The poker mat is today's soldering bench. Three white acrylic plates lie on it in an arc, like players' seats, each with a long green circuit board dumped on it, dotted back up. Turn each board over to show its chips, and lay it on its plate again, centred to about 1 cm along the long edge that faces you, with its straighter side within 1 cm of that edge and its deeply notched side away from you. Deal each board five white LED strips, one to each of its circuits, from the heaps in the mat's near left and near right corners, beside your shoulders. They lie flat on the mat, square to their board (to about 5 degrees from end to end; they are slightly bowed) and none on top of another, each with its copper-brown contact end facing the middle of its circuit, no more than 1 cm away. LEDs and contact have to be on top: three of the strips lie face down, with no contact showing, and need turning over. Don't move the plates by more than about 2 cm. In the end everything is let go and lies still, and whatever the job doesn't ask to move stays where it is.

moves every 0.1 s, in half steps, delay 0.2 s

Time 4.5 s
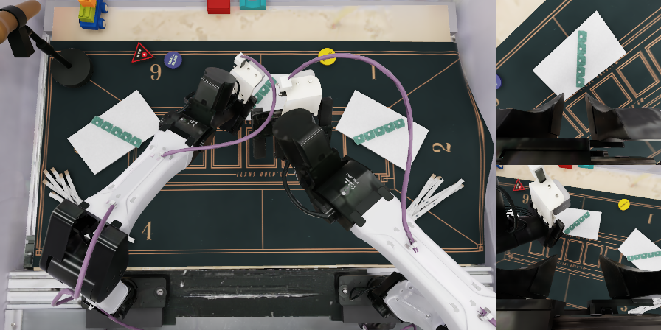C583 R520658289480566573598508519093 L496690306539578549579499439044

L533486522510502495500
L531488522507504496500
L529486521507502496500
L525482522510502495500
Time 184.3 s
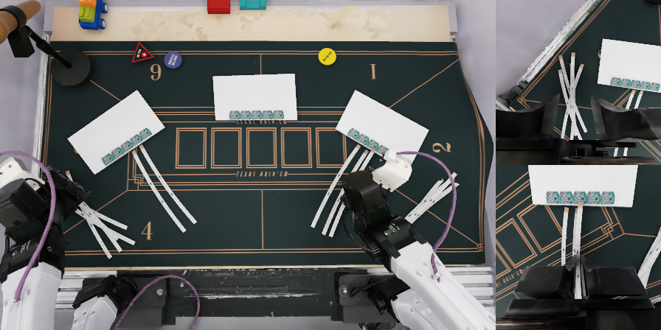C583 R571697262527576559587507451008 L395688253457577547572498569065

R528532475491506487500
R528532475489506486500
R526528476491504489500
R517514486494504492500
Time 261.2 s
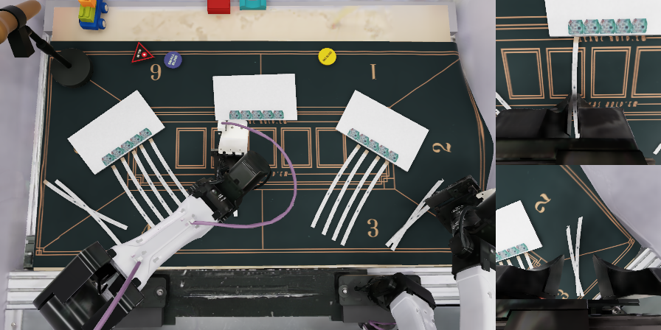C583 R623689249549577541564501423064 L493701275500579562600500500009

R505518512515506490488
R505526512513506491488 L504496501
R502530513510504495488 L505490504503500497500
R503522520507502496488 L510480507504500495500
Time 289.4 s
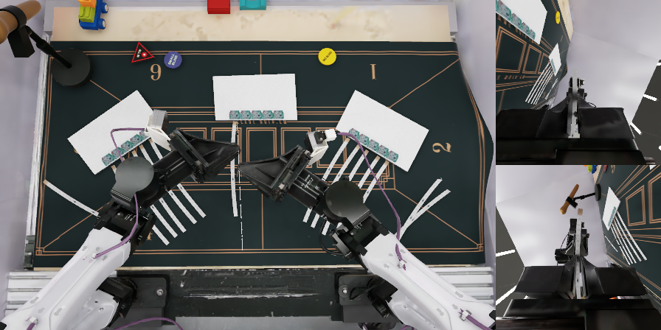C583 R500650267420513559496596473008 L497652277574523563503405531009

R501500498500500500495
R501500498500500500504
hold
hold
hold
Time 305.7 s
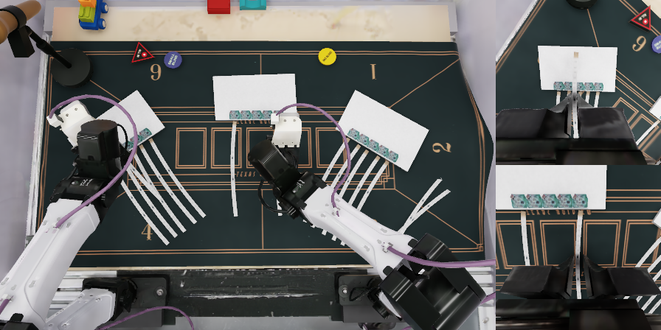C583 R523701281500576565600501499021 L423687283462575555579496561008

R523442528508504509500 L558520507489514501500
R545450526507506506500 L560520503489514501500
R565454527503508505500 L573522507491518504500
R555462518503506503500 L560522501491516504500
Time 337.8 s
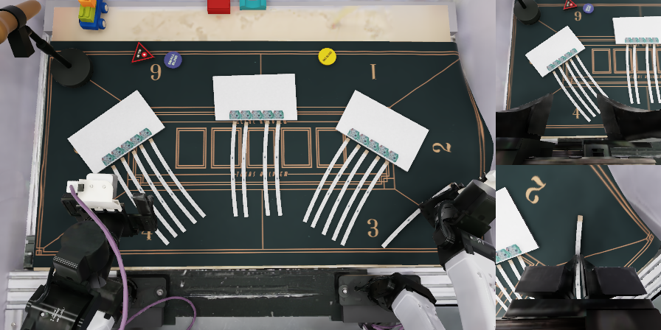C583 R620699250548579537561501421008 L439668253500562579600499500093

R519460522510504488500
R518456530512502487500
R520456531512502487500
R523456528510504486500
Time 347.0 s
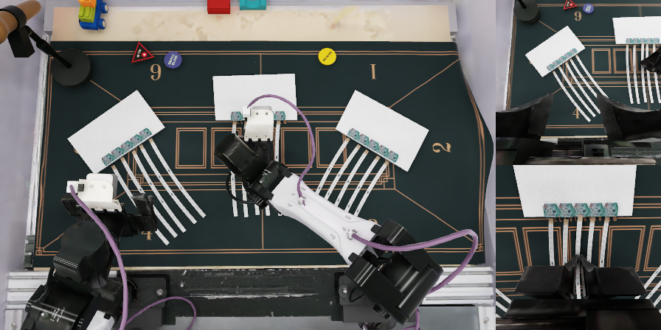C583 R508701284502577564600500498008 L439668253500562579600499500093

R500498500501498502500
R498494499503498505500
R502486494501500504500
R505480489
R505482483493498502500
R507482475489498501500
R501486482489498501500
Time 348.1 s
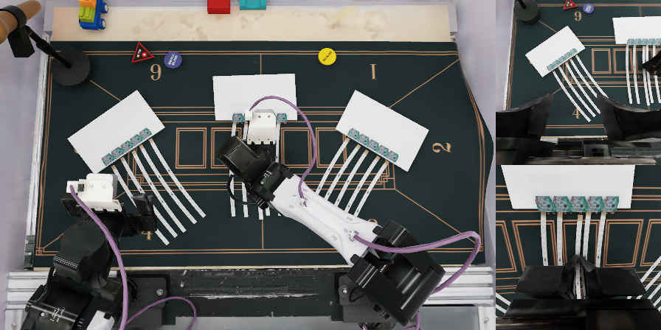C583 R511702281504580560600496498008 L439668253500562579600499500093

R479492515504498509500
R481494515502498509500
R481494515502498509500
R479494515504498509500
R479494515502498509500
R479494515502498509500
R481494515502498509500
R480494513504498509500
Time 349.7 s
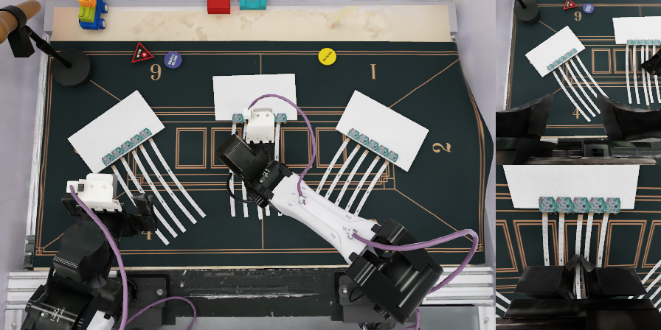C583 R510703282503580559600498499008 L439668253500562579600499500093

R499496504
R500496500
R502496501
R504496499
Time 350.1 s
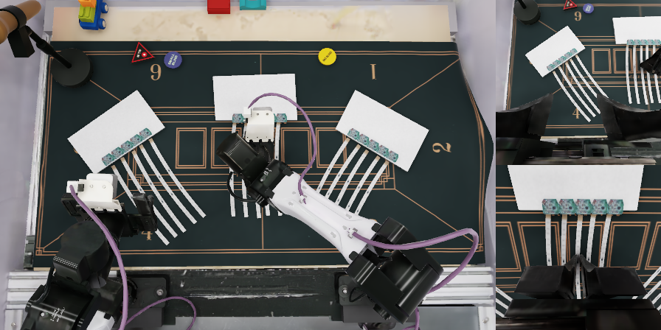C583 R509703282500580560600500499008 L439668253500562579600499500093

R504496499
R506496500
R509496498
R509496498
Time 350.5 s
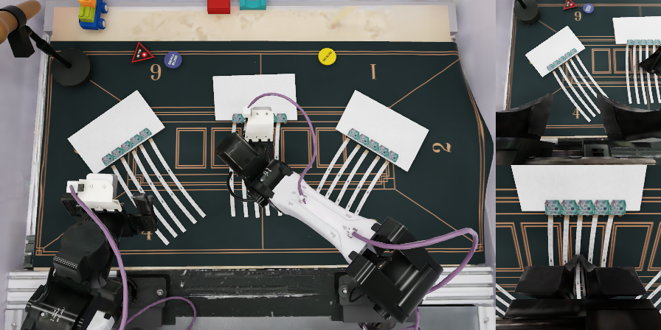C583 R508703283499580560600502499008 L439668253500562579600499500093

R509496498
R514496496
R516494494
R521492492
R524492488500502494500
R524492488500502494500
R524492488500502494500
R524492488500502494500
R524492488500500494500
R522492490
R517492492
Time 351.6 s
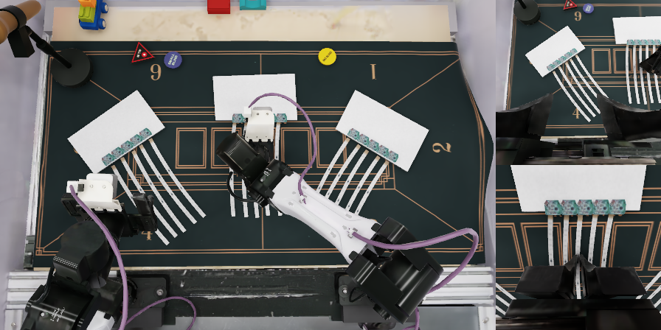C583 R508703282499580560600502498008 L439668253500562579600499500093

R508492500
R503496503
hold
hold
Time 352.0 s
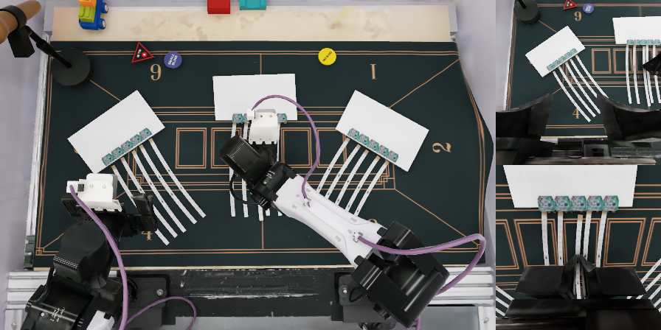C583 R511702281502581559600500498008 L439668253500562579600499500093

R497498503
R497498503
R497498503
R495498503
R495498503
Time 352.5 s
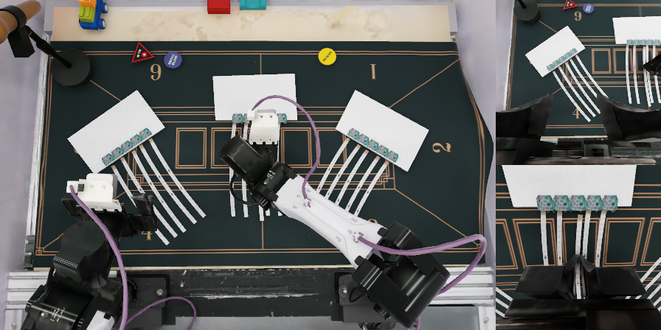C583 R511702281502581559600499498008 L439668253500562579600499500093

R495498503
R497498503
R497498503501502502514
R497498503501502502513
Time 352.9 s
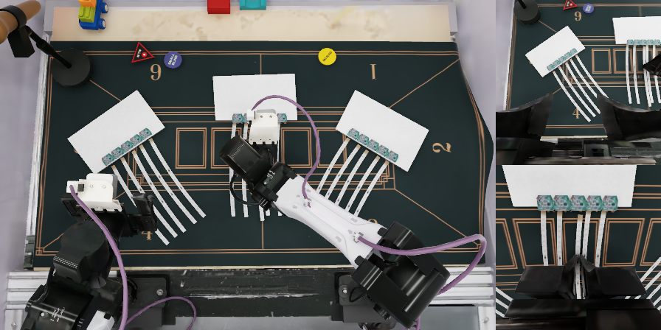C583 R511702281502581559600499499008 L439668253500562579600499500093

R498498501501500502510
hold
hold
hold
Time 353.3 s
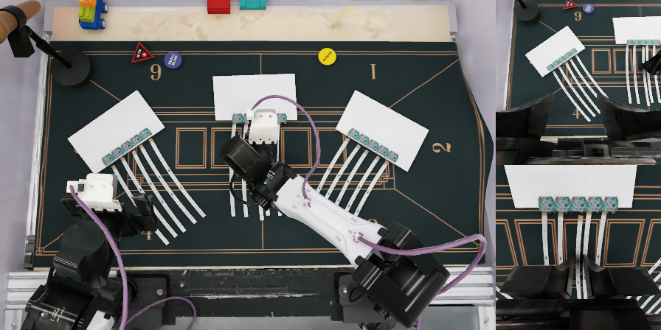C583 R511702281501580560600500499021 L439668253500562579600499500093

R501498498
R500494500
R495482503501500502500
R490472505503498505500
R493454508507498506500
R499440510507496506500
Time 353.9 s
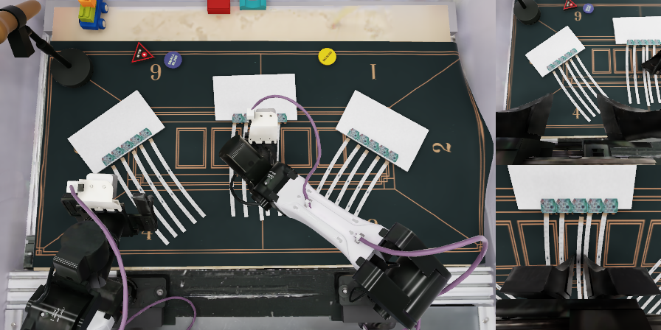C583 R510701282500580560600501499021 L439668253500562579600499500093

R526426505507494504500
R552418499506494502500
R589420488502494499540
R611426478499494496540
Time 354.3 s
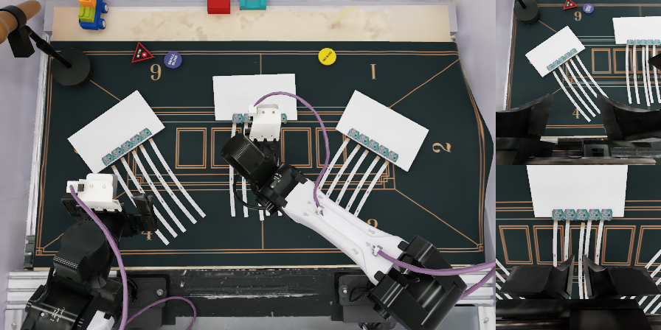C583 R509693283496577564600505500021 L439668253500562579600499500093

R605448468495492494540
R590464462494490492534
R576478460492490491530
R547500466490490493515
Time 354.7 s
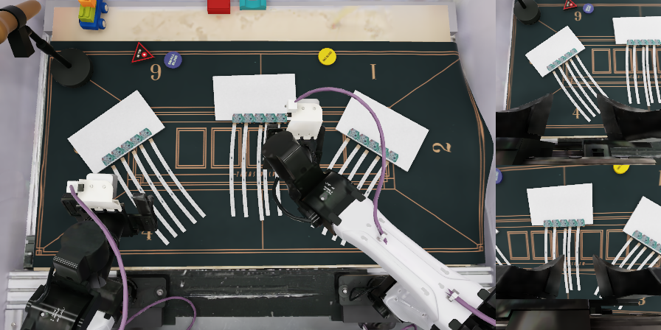C583 R527675282496571570600507499071 L439668253500562579600499500093

R552502465492490493500
R557502462492490493500
R572496454493490494500
R549494467495492496500
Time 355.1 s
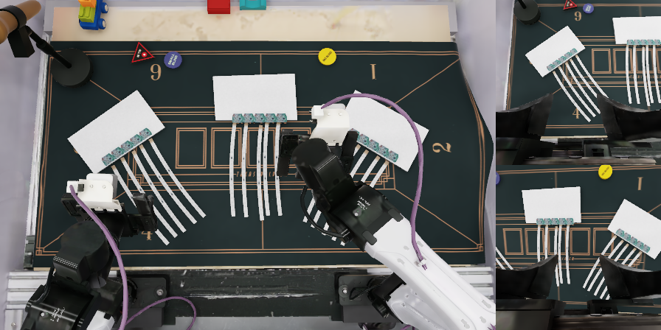C583 R535671279496570571600506500093 L439668253500562579600499500093

R546498463497492497500
R550508458493490494500
R567514449494492492500
R549508462493492494500
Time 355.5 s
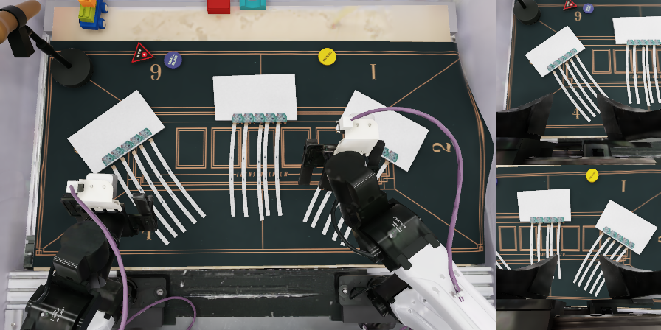C583 R546666274496568573600505501093 L439668253500562579600499500093

R545508459495492494500
R546520455495490494500
R558530444494490492500
R545522455493492494500
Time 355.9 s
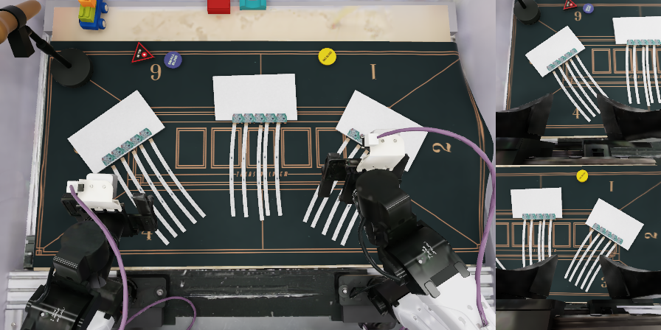C583 R556664268497565576600504501093 L439668253500562579600499500093

R532518461495490494500
R524528467493490494500
R527538464492492493500
R524530467493494496500
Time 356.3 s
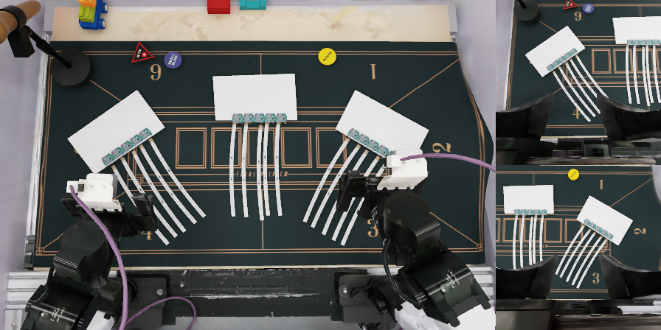C583 R565664262498562578600502501093 L439668253500562579600499500093

R516524473493492496500
R511524478492492498500
R504526485490492497500
R502526486490494499500
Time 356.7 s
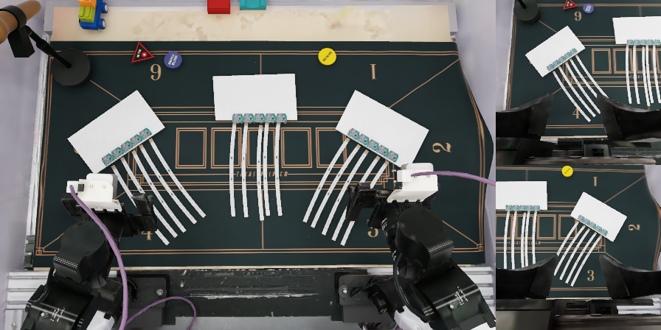C583 R570666258500560580600500500093 L439668253500562579600499500093

R501524488492496500500
R506524485494496500500
R508520486496498501500
R503520488494496500500
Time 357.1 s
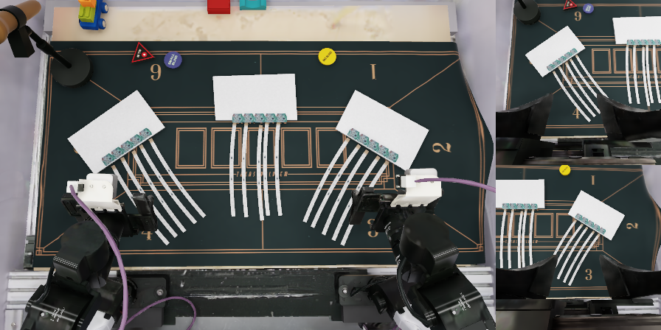C583 R572667256500560580600500500093 L439668253500562579600499500093

R496518493492494500500
R491520495489494501500
R491520495487494500500
R491520495487494500500
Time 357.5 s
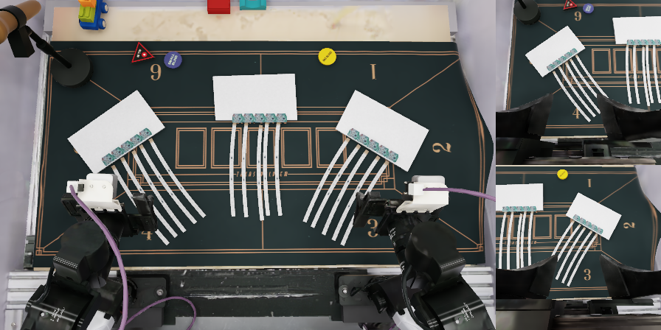C583 R574666255501557582600501498093 L439668253500562579600499500093

R490520497487494500500
R492518498490494499500
R494512498494496500500
R496504499
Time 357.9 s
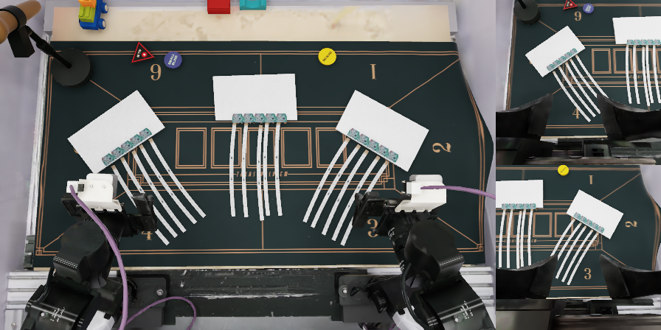C583 R573668255500559581600501499093 L439668253500562579600499500093

hold
hold
hold
hold
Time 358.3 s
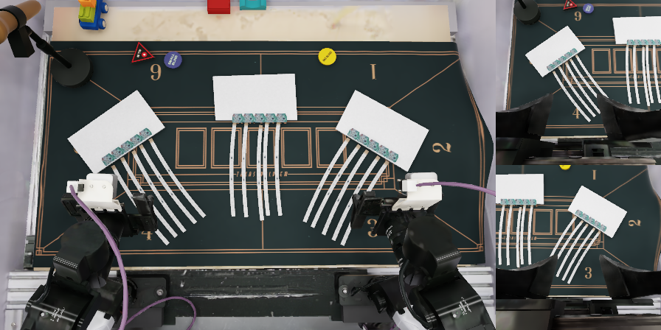C583 R573669254498561579600501501093 L439668253500562579600499500093

R493498502497492495494
R486496504494482492494
R473488513487468486488
R462476522486458485488
R452458536486450483488
R447452545489446486488
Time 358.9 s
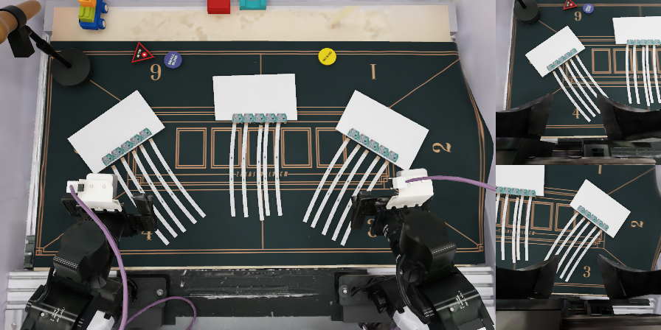C583 R571671254495566575600497509082 L439668253500562579600499500093

R445456546489444486488
R442460548489444488488
R439464551491442489488
R438470555490442491488
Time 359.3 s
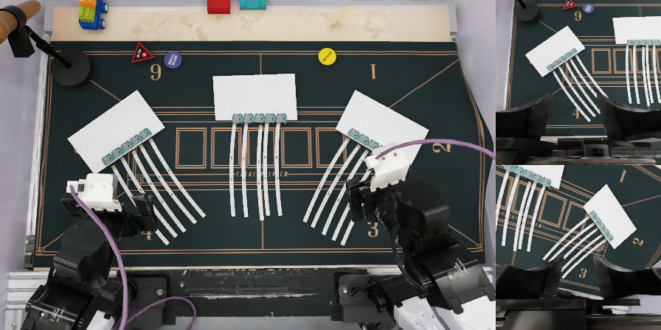C583 R564668261484575565594491533065 L439668253500562579600499500093

R436478556492440493488
R435482558493440496489
R433486559494438498492
R430490561494438500500
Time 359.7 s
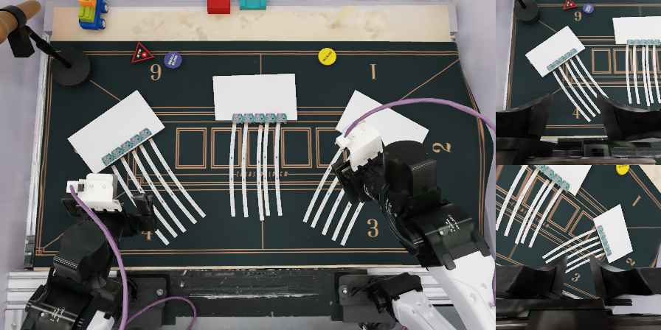C583 R557667269474581553581489557048 L439668253500562579600499500093

R427498564495438503500
R427504564494438505500
R446500541498452506500
R445502538500454508500
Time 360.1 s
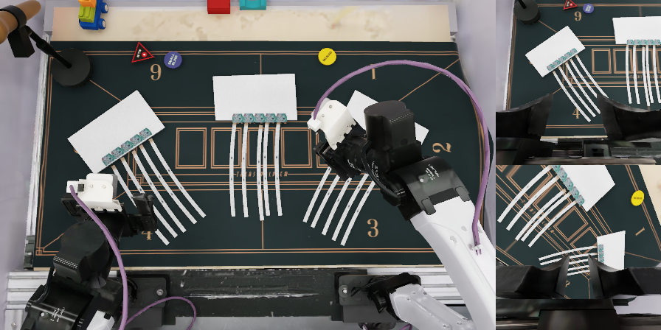C583 R548668280462584539563492578043 L439668253500562579600499500093

R443504539499452510500
R448500541499460510500
R443514544499458512500
R443522538498454514500
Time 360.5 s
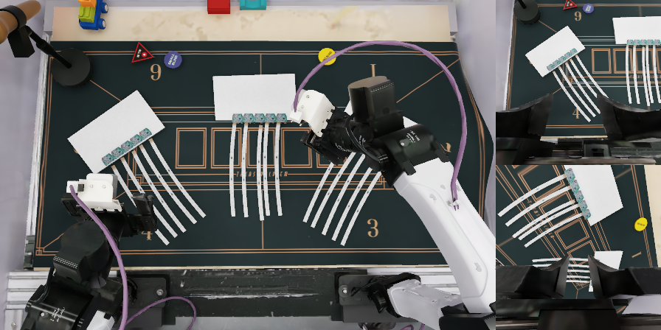C583 R541672287454584528545495589043 L439668253500562579600499500093

R448512535500460515500
R445522540499458518500
R446526536499458518500
R448520535499462518500
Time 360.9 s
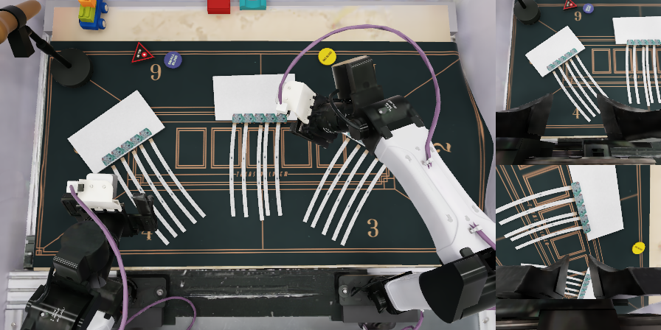C583 R534678294447583518528497596043 L439668253500562579600499500093

R452524530499466518500
R459518519499470518500
R461512518499474516500
R466508515499478516500
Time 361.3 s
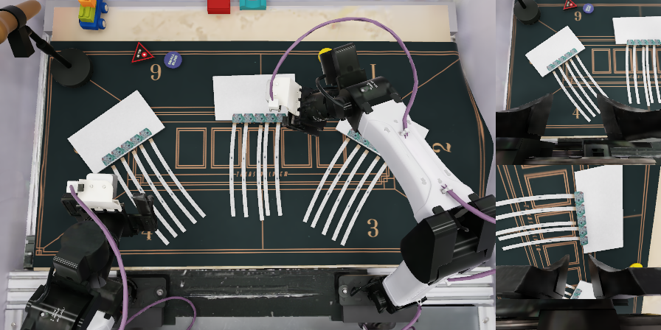C583 R528685300441580508512499599043 L439668253500562579600499500093

R469504512498482514500
R476498505499486512500
R480496505497490512500
R482496503497494510500
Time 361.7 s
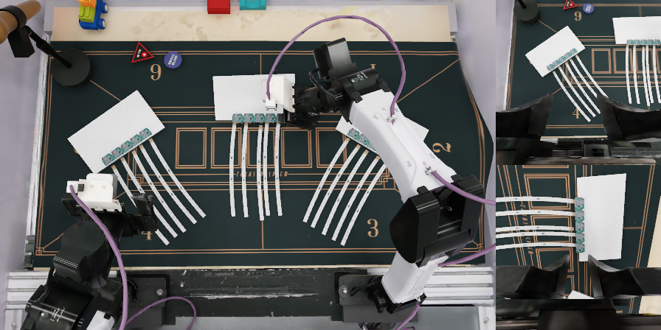C583 R525689303437578503503499600043 L439668253500562579600499500093

R483498508495494509500
R485500508496496507500
R485502510496496507500
R486498504496496507500
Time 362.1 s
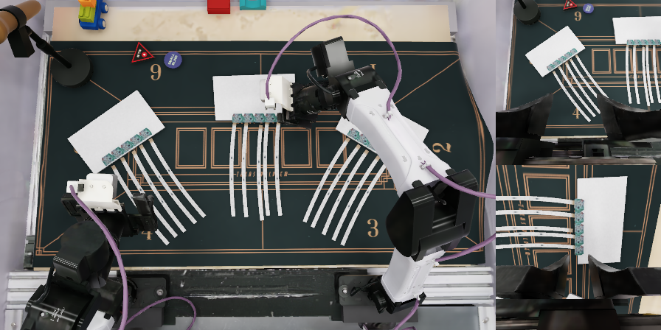C583 R524690304436577501501499600043 L439668253500562579600499500093

R487492500496498507500
R488488499496498507500
R488484499496498507500
R488486497496498507500
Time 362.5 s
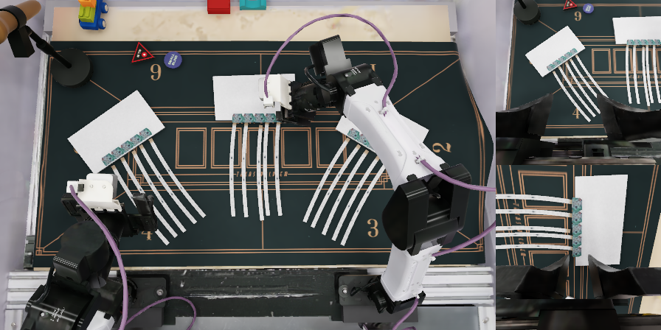C583 R524692305436577501500499600043 L439668253500562579600499500093

R488486497496498507500
R488490497496498507500
R493494496496498505500
R495498496
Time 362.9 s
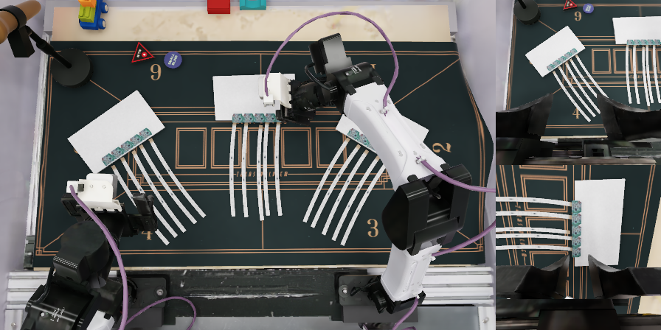C583 R523691306435576500499499600043 L439668253500562579600499500093

hold
hold
hold
hold
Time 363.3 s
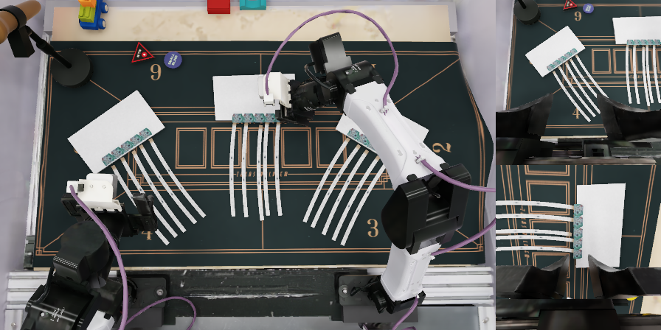C583 R522690305433575498499501600043 L439668253500562579600499500093

hold
R500504506504500501500
R499508510
R497518512506500502500
R497530512508500502500
R498538508508500502500
R500548500
R502552494500500500500
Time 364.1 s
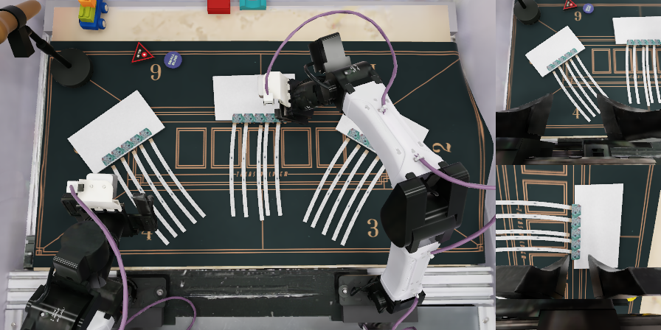C583 R522692306433574500499499600043 L439668253500562579600499500093

R502548494
R502544492496500499500
R505540491
R502532492
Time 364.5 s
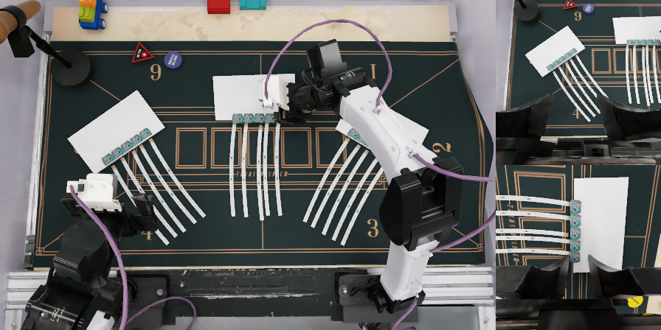C583 R522697306433574500499499600043 L439668253500562579600499500093

R503528490496500499500
R503522490
R503520490
R505518491
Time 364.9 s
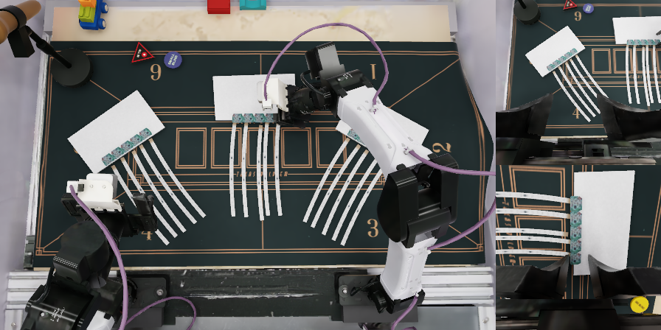C583 R522700306433574499499500600043 L439668253500562579600499500093

R503514490
R503514490498500499494
R502514492498500499494
R504512493498500499488
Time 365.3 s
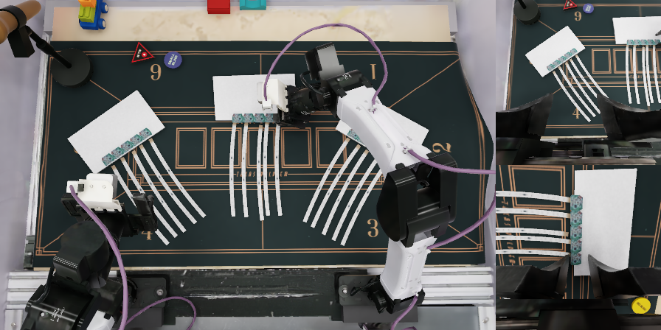C583 R522700306433574499499500600042 L439668253500562579600499500093

R503508497501500498488
R502508494499500498488
R501508488497500497488
R504506487495500496488
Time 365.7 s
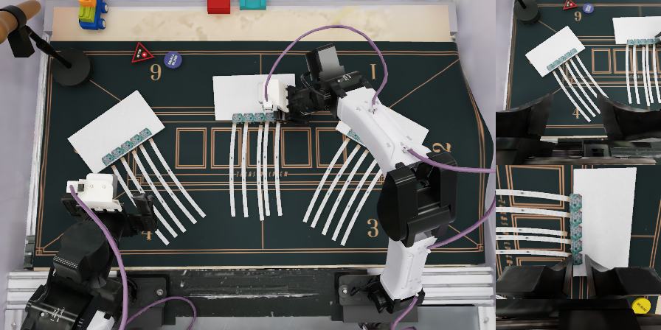C583 R522701306433574500499499600028 L439668253500562579600499500093

R506506487495500496488
R507508490495502494488
R507508490495502494494
R507506492495502494494
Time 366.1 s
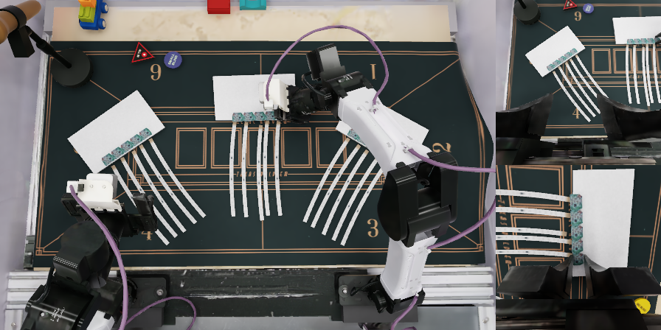C583 R522701307432573500499499600023 L439668253500562579600499500093

R506502493497502495494
R506500495499502496504
R505490497
R504480501501502498500
R504468499
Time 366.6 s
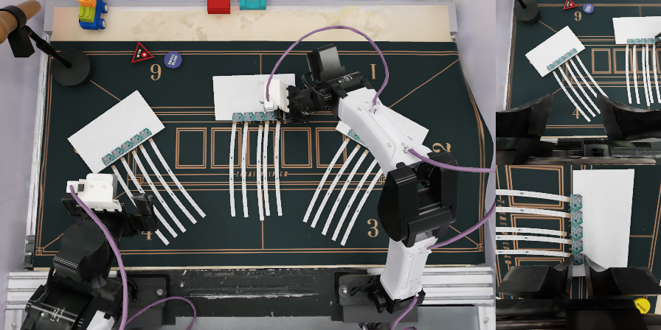C583 R522701307432573500499498600023 L439668253500562579600499500093

R504456499
R505442497
R505430497501502498500
R500424508
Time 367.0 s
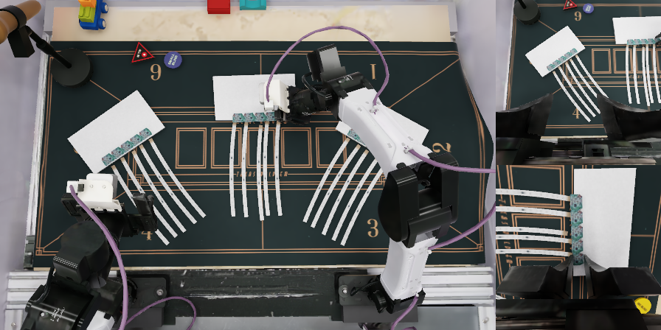C583 R523701306432574499499500600023 L439668253500562579600499500093

R493416523512502503500
R488418534517502507500
R484422541521500508500
R481424542522500511500
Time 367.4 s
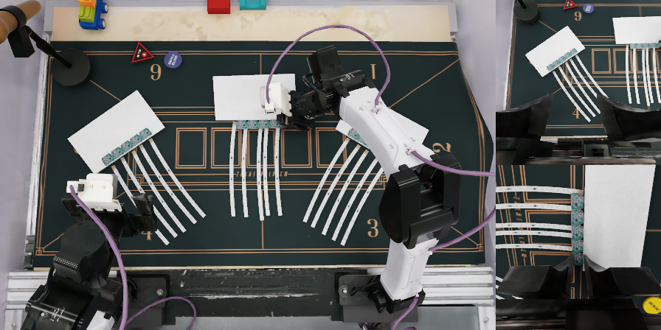C583 R525701301436576494499508600023 L439668253500562579600499500093

R480424546524500511500
R480426546524500511500
R480428546524500511500
R482432541522500511500
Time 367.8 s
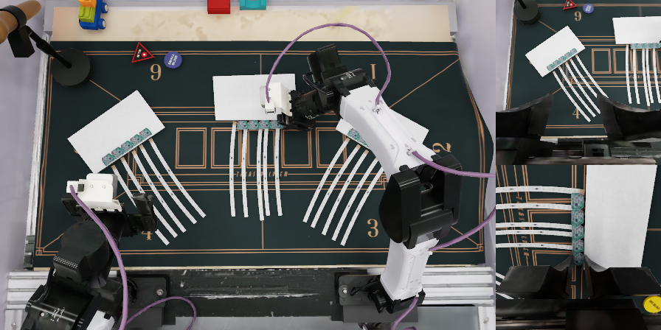C583 R525700301436577493499509600023 L439668253500562579600499500093

R485448529516500509500
R489470516510500507500
R491494508
R496508501
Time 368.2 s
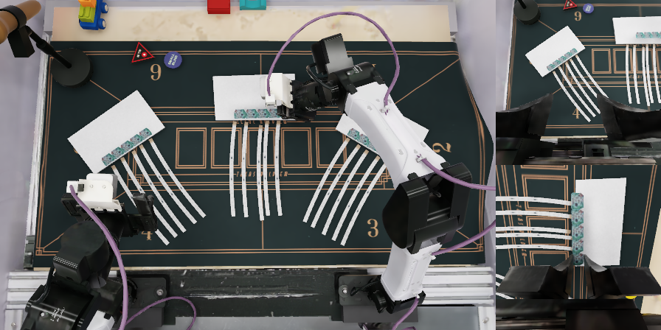C583 R524691306434575500499499600023 L439668253500562579600499500093

R497512497
R497512495
R500514494
R500514492
